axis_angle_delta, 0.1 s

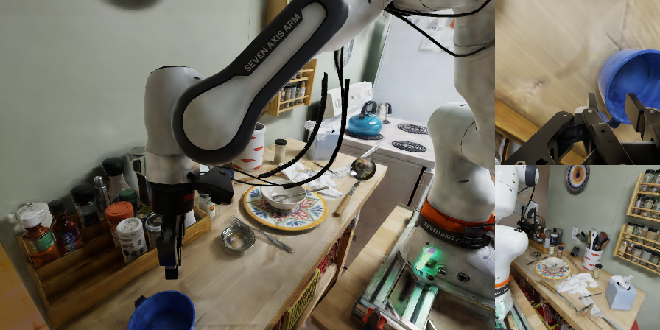R 330 528 96, -17 19 -97, -76 60 25, 35. Camera 21 661 468, 63 -64 -45, -70 -71 4

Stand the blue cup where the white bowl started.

position: -0.2 0.6 -0.5; rotation: -0.99 -0.09 -0.14 3.3; gripper: 3.6
